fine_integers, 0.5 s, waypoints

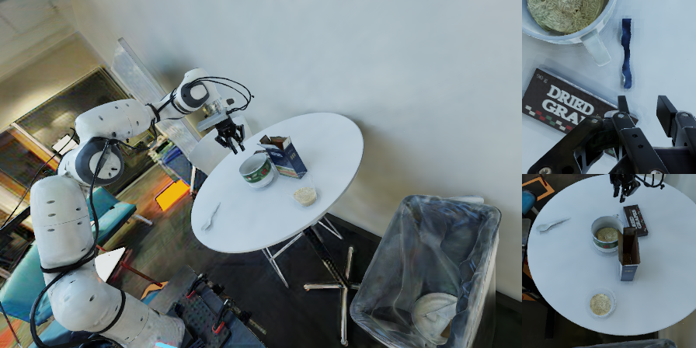R 668 119 104, -17 -13 -98, -58 82 -1, 32. Camera 239 -762 519, 39 77 -50, 60 -63 -50
66800,11924,10389,8856,-28035,1060,3208

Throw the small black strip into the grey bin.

67098,11489,9852,9152,-27782,1072,3181
